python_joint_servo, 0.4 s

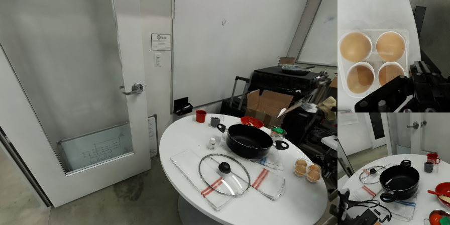R joints -23 51 -17 -149 -38 201 -96, 253 -174 56, -4 1 -100, -99 -15 4, 0. Camera 346 692 602, 71 -52 -47, -58 -81 2
arm.servo_j([-0.396, 0.897, -0.290, -2.599, -0.664, 3.501, -1.684])
arm.gripper.move(0.000)

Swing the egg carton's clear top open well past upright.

arm.servo_j([-0.367, 0.938, -0.319, -2.608, -0.647, 3.598, -1.692])
